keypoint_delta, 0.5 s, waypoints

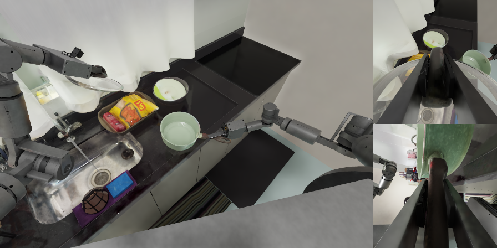R 129 760 517, -97 19 -18, 14 95 28, 17. L -339 397 578, 40 66 64, 84 0 -54, 16. Base. Head -11 52. Camera 891, 0 78 62, 100 0 0

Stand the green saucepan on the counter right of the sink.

R440506565505531506504499493 L577621502510452531538452515 B500500502
